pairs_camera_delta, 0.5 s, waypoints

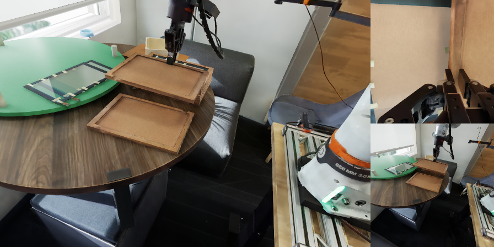R -43 -196 648, -21 89 41, -26 35 -90, 14. Camera 391, 12 -76 -65

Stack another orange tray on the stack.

position x=+31 y=-63 z=+79 rotation rx=-0.8 ry=+0.7 rz=-0.3 grip=-13
